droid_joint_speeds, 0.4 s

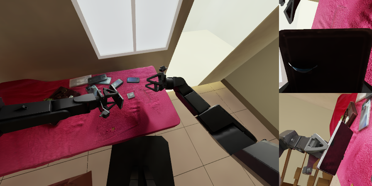R joints -22 24 35 -82 -112 18 60, 517 -28 191, 1 100 0, 33 0 -94, 99. L joints 45 -64 -92 112 -26 3 0, 446 156 140, 47 -76 -45, -41 27 -87, 73. Torso joints 61. Base. Camera 220 24 563, 53 -1 -85, 0 -100 1

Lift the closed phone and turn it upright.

[0.00, 0.00, 0.00, 0.00, 0.00, 0.00, 0.00, 0.00, -0.03, 0.10, 0.01, -0.28, -0.42, 0.49, 0.47, 0.42, 0.000, 0.000, 0.000, 0.000]
